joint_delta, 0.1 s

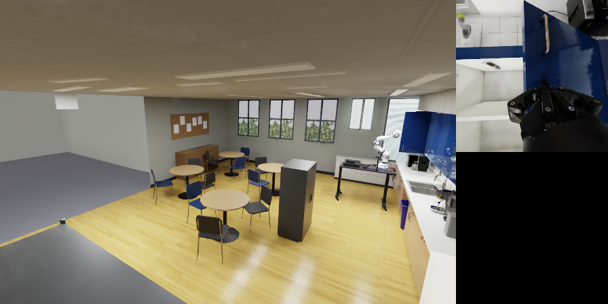R joints 8 -57 2 -131 -10 137 11, 403 52 801, 89 2 -45, -1 100 2, 0. Camera -350 -6208 1535, -54 82 -21, 83 55 0

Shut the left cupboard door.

R496560477522488556479501
